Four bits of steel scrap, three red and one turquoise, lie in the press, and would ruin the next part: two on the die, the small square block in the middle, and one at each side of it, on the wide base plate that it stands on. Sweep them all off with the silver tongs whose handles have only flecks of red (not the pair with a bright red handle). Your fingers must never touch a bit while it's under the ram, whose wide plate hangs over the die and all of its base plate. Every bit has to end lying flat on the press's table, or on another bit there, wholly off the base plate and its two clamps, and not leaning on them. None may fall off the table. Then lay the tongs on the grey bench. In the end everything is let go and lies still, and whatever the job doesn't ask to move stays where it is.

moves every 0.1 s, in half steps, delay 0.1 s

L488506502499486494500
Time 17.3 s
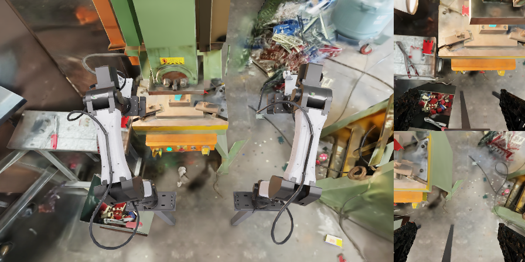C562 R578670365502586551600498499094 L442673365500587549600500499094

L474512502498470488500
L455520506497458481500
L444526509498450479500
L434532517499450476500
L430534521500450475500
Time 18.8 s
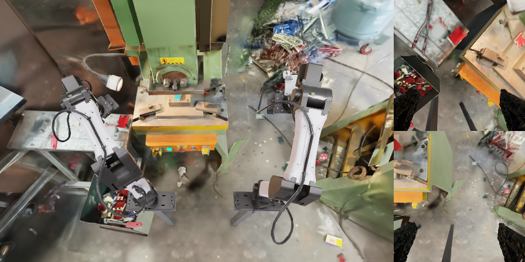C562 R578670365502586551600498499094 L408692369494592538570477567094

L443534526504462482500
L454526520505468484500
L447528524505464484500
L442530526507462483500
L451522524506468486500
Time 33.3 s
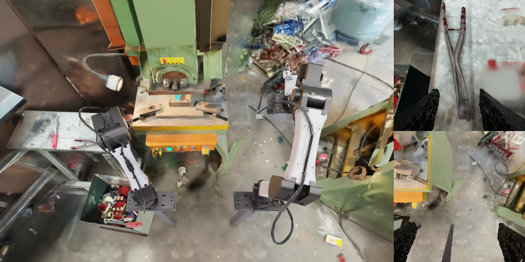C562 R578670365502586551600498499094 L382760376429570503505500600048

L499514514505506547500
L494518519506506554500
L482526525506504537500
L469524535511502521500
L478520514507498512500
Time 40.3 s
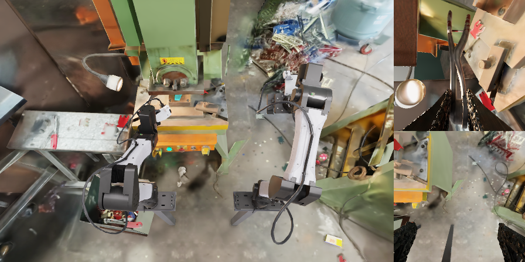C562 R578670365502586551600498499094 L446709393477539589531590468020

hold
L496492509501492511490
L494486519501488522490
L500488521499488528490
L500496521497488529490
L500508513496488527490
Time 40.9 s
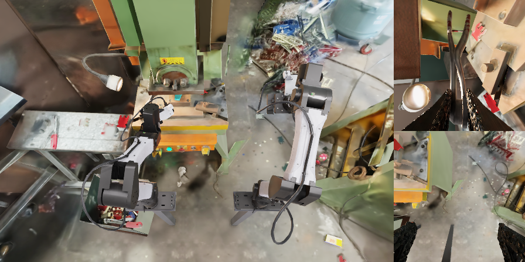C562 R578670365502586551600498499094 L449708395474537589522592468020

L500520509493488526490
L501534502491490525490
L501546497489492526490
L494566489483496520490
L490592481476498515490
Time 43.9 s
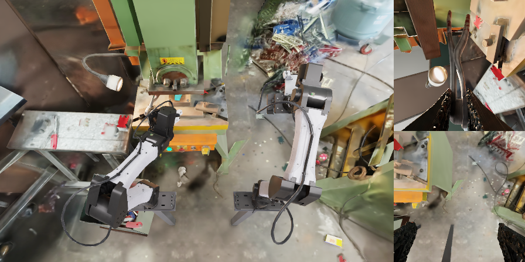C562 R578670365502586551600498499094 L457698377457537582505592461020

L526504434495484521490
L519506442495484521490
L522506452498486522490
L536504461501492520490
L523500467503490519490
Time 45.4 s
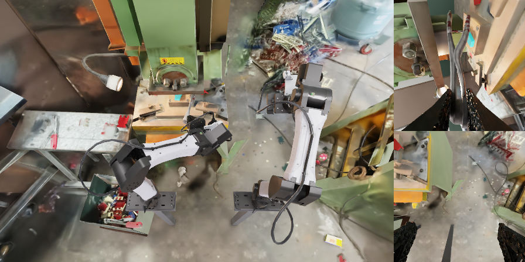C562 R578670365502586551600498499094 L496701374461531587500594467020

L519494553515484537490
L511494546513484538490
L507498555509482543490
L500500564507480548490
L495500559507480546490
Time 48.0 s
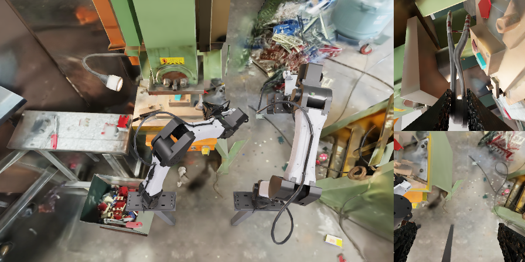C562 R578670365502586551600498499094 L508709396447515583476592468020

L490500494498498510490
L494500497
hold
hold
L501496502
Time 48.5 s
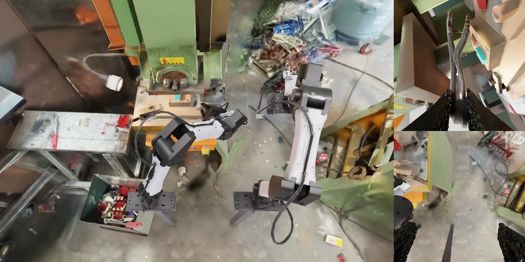C562 R578670365502586551600498499094 L507710395445513583472590467020

L501496502
L489494508494492489490
L475492513489482483490
L478496523490480473490
L479512520490480469490
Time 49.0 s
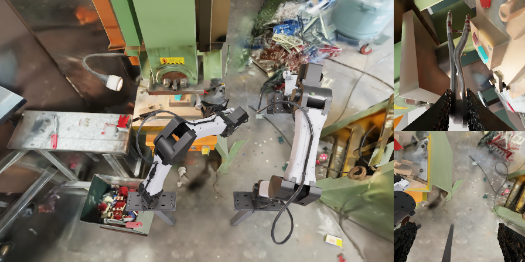C562 R578670365502586551600498499094 L506706398442517579480592466020

L474534507488486477490
L478546505491492482490
L487568493484496491490
L496588488476500497490
L498582488474502498490
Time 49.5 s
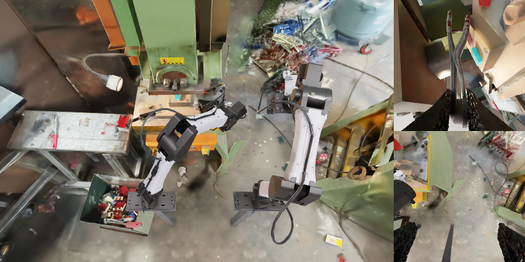C562 R578670365502586551600498499094 L503712399439524576488591461020

L517556493483504493490
L538520503492506486490
L547520502490508485490
L552520504490510485490
L574512504493516488490
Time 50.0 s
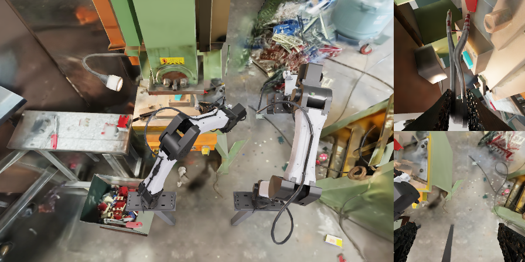C562 R578670365502586551600498499094 L505715400440527576489591459020

L595504504497520490490
L586504504499518489490
L577496504503516494490
L566486506509512500490
L544464502512508496490
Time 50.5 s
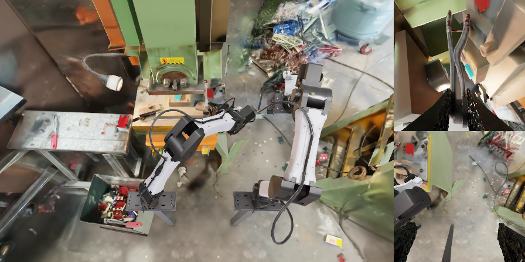C562 R578670365502586551600498499094 L517715400448527581486591461020

L523442492513504491490
L484434488517504477490
L452424487520504465490
L454422490521504464490
L460420492520506460490
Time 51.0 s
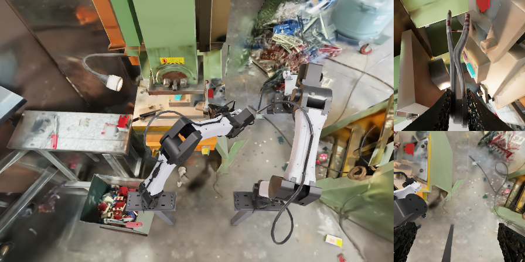C562 R578670365502586551600498499094 L512711395451525584487593465020

L458436486515506460490
L459460479508508468490
L458466472505510468490
L455470467506510465490
L464474471505508466490
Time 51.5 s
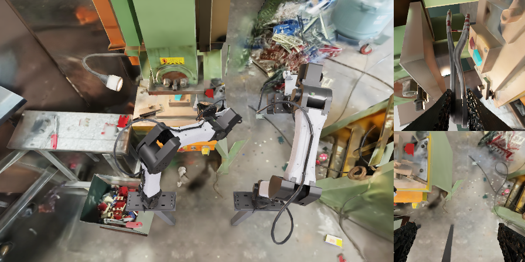C562 R578670365502586551600498499094 L501705389455526585497595470020

L468476465506508465490
L471480463504510464490
L474490464503510467490
L481488469502508470490
L487492475503508471490
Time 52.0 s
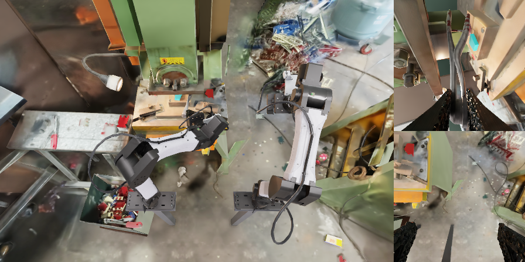C562 R578670365502586551600498499094 L491703381459529586504595470020

L489498474499506473490
L490498476499506476490
L495496482499506476490
L495500482499506480490
L500500487498506483490
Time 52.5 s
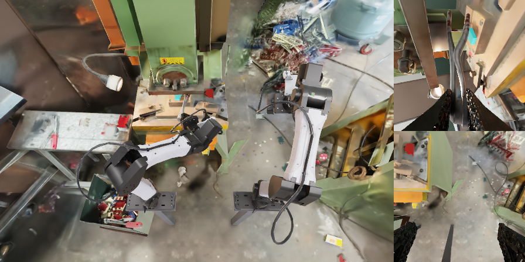C562 R578670365502586551600498499094 L486704376461531587509595469020

L508504494499506485490
L515506499499506485490
L521508500499508485490
L524510503499508485490
L523508506500508484490
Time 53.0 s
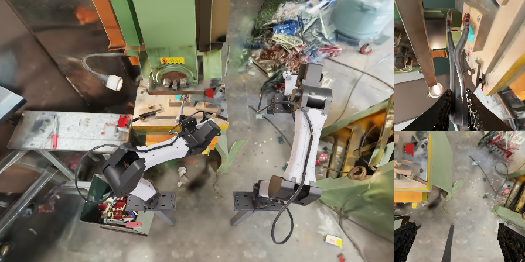C562 R578670365502586551600498499094 L485705375461532586508595468020

L523506506500506484490
L523506506501506486490
L523504506500506487490
L522504507500506487490
L521504505500506487490
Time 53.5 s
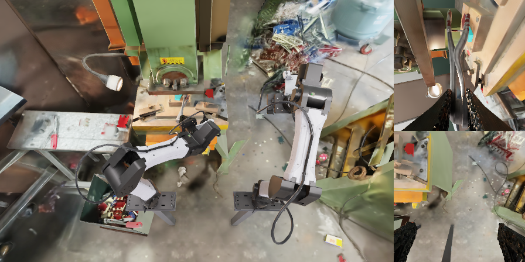C562 R578670365502586551600498499094 L486706376461532586508595468020

L519502506500506487490
L515502503501504488490
L510500502501502493490
L505498502
hold
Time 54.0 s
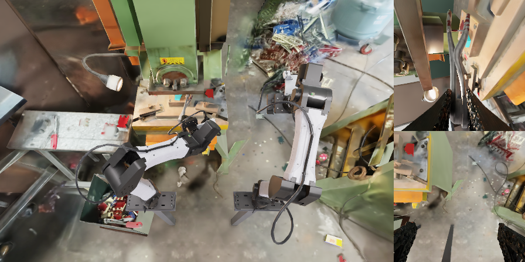C562 R578670365502586551600498499094 L488706376465534587512594468020

hold
hold
hold
L479488507502504499490
L456478515503506501490
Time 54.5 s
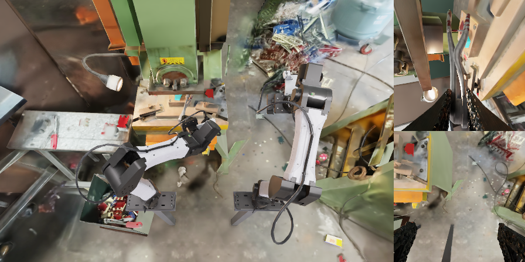C562 R578670365502586551600498499094 L488706376466535587513594468020

L445506507493508508490
L440530502485508515490
L466536500485510515490
L480522504489504513490
L480508509491500514490
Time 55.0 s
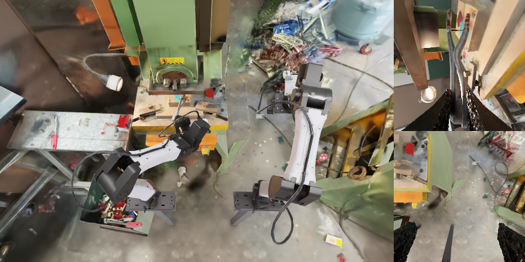C562 R578670365502586551600498499094 L480709378466536587510593466020

L462508518490492512490
L446506526490486510490
L432506529491482509490
L429506529490482507490
L428510518490484507490
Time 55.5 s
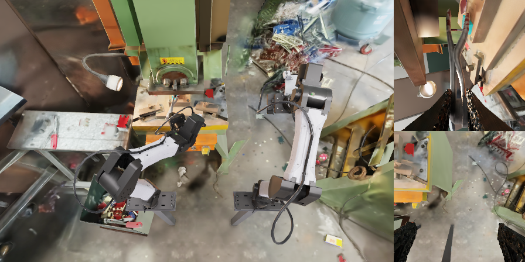C562 R578670365502586551600498499094 L471709382456536582514593467020

L428514513491486505490
L438488510503500496490
L447464510514510488490
L454456504516518483490
L464446508518520479490
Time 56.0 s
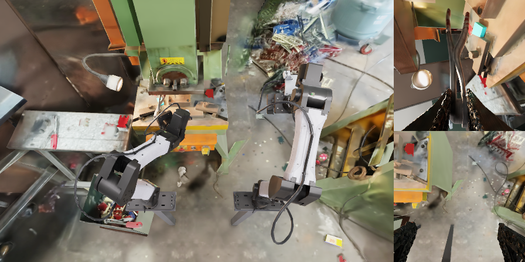C562 R578670365502586551600498499094 L457708384453537580519593468020

L471448513513522477490
L476456515505522479490
L490478512500522482490
L502492508497520486490
L510496506496520488490
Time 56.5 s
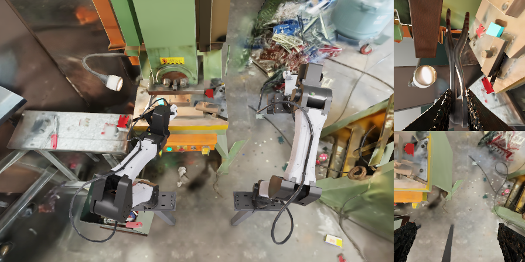C562 R578670365502586551600498499094 L450704385462540584529591470020

L507496505497516490490
L502496504500514491490
L502496504500512491490
L502494504501512493490
L503492501502510495490
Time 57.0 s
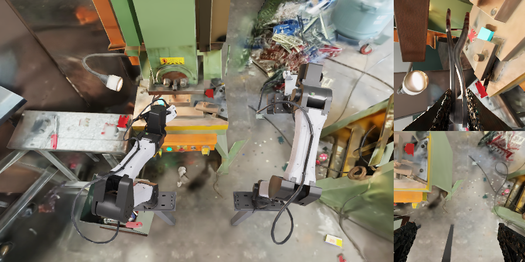C562 R578670365502586551600498499094 L451706386468544584532588466020

L503490501501508497490
L502488499502508499490
L502488499502506499490
L502486499504506498490
L500486500
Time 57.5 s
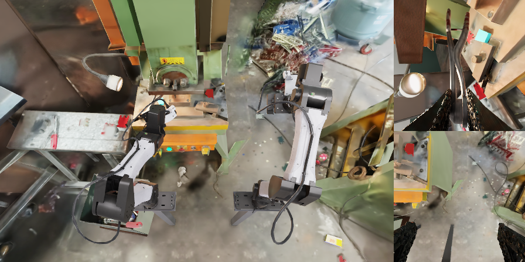C562 R578670365502586551600498499094 L451706386471545584533587464020

L500486500
L500492500
hold
hold
hold
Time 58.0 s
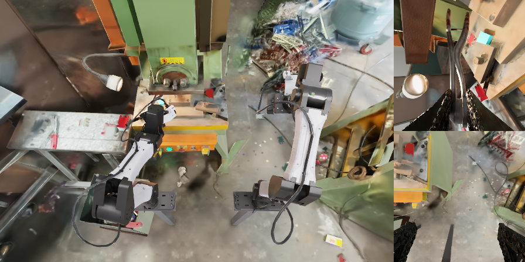C562 R578670365502586551600498499094 L451705386472545585533588465020

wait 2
L495502498493506508490
L489502497485514519490
L486502496479518525490
L488500499478522527490
L493496504478522527490
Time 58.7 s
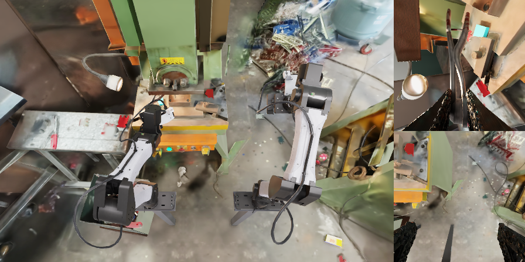C562 R578670365502586551600498499094 L448707385472549583522587456020

L497494506480524526490
L502496508480524526490
L503502510477524526490
L507504510477524526490
L507504510477524526490
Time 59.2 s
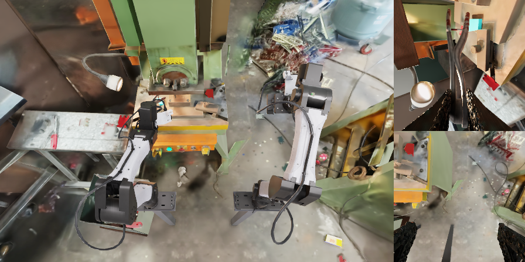C562 R578670365502586551600498499094 L447705386475553581502584446020

L514506509477526526490
L516506509478526527490
L519506510479526525490
L519506510481524524490
L516532500477522521490
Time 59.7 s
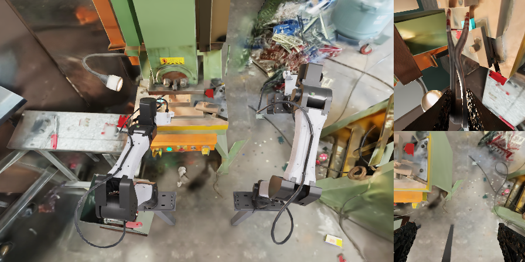C562 R578670365502586551600498499094 L448704387477556579483578440020

L512558489470520520490
L495552496474510516490
L482544500478500514490
L471544509478494509490
L458544515477490508490
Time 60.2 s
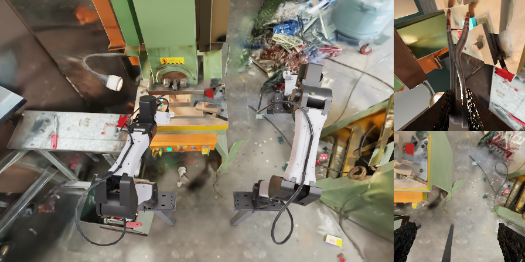C562 R578670365502586551600498499094 L447704389476556579476575439020

L444536523482486505490
L433536524482482505490
L429532529486482503490
L429528533488482502490
L444528523492486498490
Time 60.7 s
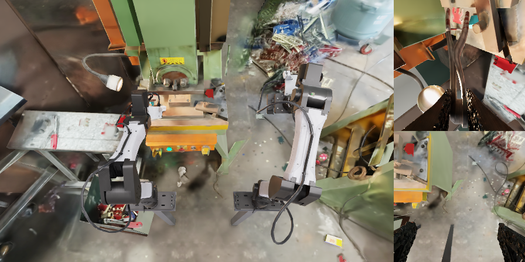C562 R578670365502586551600498499094 L433706394466559573483572433020

L463516515500490496490
L473500505514496488490
L480482504526500481490
L490478498533500476490
L504468495535498477490
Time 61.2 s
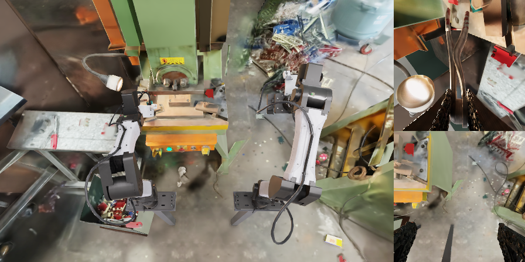C562 R578670365502586551600498499094 L424706394464557574491577436020

L518466500535496477490
L518472500533492478490
L522484499532486479490
L528492501532480479490
L544514506526478477490
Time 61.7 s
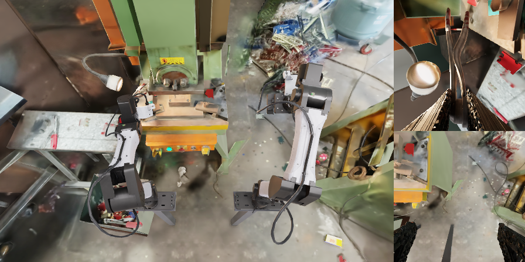C562 R578670365502586551600498499094 L427703391465548581503586450020

L558528510524478476490
L541524510518480483490
L544524506518478483490
L545524503518478483490
L551528502518480483490
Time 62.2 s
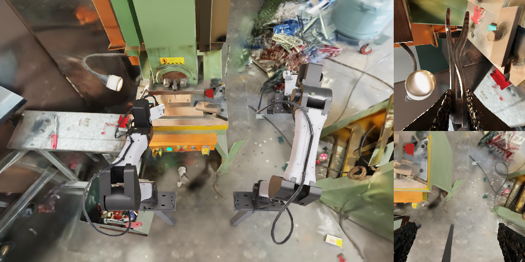C562 R578670365502586551600498499094 L439707392465544583515590458020

L546518501517482484490
L532508501517482484490
L525500500518484486490
L521502500514486488490
L518506500510488490490
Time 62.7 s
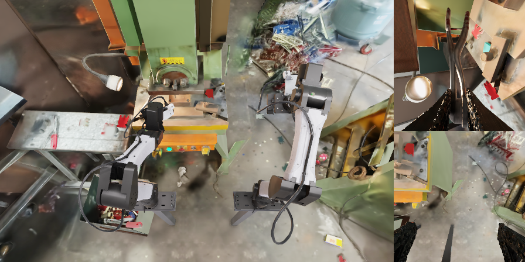C562 R578670365502586551600498499094 L447707392465540584523591466020

L516508500509488491490
L516508500510490493490
L516508500510490493490
L518508500508490494490
L512512501506492494490
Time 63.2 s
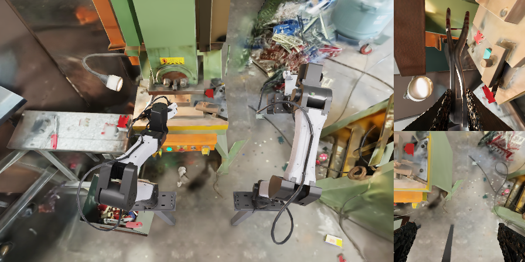C562 R578670365502586551600498499094 L451706392465538586527592471020

L507514501504492495490
L501514502503492496490
L500514500502492499490
L503514501502494499490
L503514501502494499490
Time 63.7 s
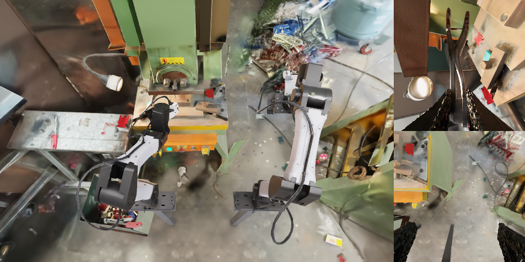C562 R578670365502586551600498499094 L452706392464537586528592472020

L502512499
L499508498
hold
hold
hold
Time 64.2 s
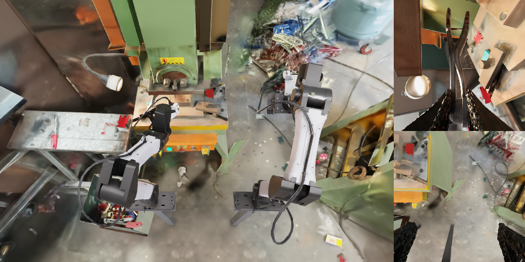C562 R578670365502586551600498499094 L452708392462537585529592474020

hold
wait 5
L512498496505494513490
L523496492510486527490
L542490494514482535490
L544476497520476537490
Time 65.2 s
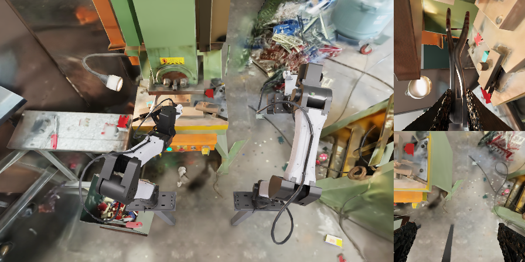C562 R578670365503586551600498499094 L458710391458532585521595475020

L543478500518478534490
L543484500516480530490
L534506500501488524490
L530526500491496521490
L515518503490498512490
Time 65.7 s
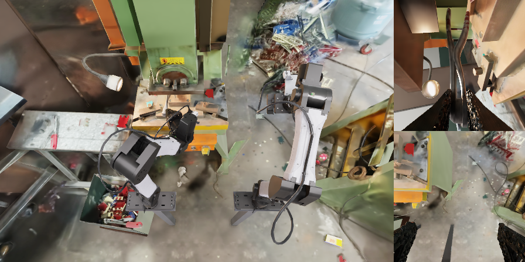C562 R578670365502586551600498499094 L469714390450521584505598479020

L530518509489510508490
L547520516485522506490
L569520520483530507490
L584518521484534508490
L598516523486536508490
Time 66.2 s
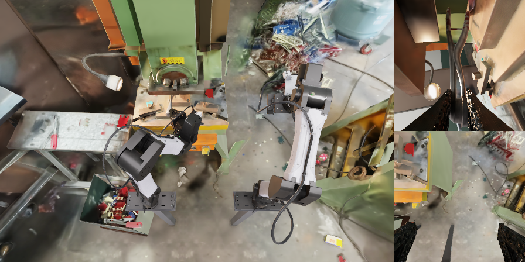C562 R578670365503586551600498499094 L475715391455520587504598479020

L604514522487536509490
L601512519487534509490
L596510515489528513490
L592508510489522517490
L563470498493504517490
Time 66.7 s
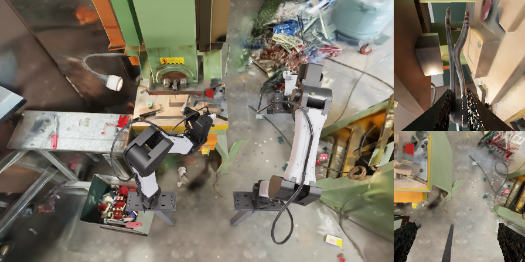C562 R578670365503586551600498499094 L493716394470521593498597477020

L529428487499486514490
L503428480491476521490
L489444474483472527490
L482450471477472528490
L479454466475472529490
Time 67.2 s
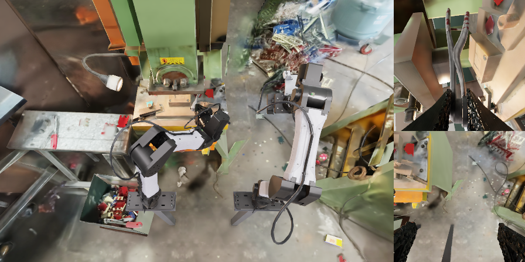C562 R578670365503586551600498499094 L502707393463523590494596473020

L480460467476472527490
L482474471477474526490
L481494474477474530490
L477498474480474531490
L471502475485478531490
